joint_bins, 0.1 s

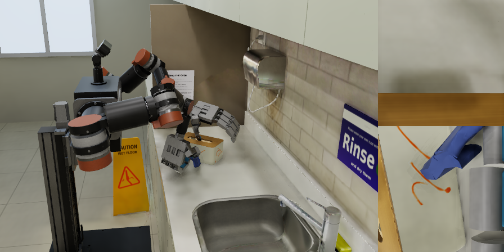R joints 8 100 147 66 130 -69 6, 413 -117 69, 57 78 -26, 69 -29 66, 0, tips -97 -78 126, -87 -93 122, -50 -87 89, -26 -103 87. L joints -44 111 -160 78 -49 -50 98, 533 38 113, 14 37 -92, 99 -8 12, 143, tips -103 37 147, -157 205 126, -125 219 128, -95 235 127. Camera 173 -1768 840, 13 93 -34, 99 -14 0

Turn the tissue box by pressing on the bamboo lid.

127 129 128 126 128 127 128 0 128 128 128 128 128 128 128 128 128 128 128 128 128 128 128 128 128 128 128 254 128 128 128 128 128 128 128 128 128 128 128 128
